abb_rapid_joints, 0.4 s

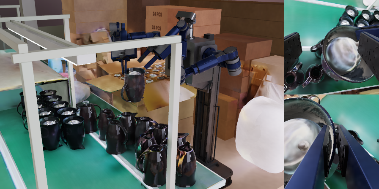R joints -2 79 36 -77 77 85 19, 491 -14 484, 32 54 -78, 71 -68 -18, 8. L joints -155 -112 143 -120 -17 137 -77, 429 93 549, 69 -24 -69, -7 -96 26, 70. Camera 1330 1418 946, -52 -78 -34, -83 56 0
T_ROB_R: MoveAbsJ [-2.4,78.8,35.9,-77.2,76.9,84.8,18.6], vmax, fine, tool0;
T_ROB_R: g_MoveTo 8.1;
T_ROB_L: MoveAbsJ [-155.3,-111.9,142.7,-120.3,-16.6,137.3,-77.0], vmax, fine, tool0;
T_ROB_L: g_MoveTo 69.5;

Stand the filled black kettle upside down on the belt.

T_ROB_R: g_MoveTo 0.0;
T_ROB_L: MoveAbsJ [-151.2,-109.9,144.2,-120.6,-15.0,134.4,-76.4], vmax, fine, tool0;
T_ROB_L: g_MoveTo 17.5;
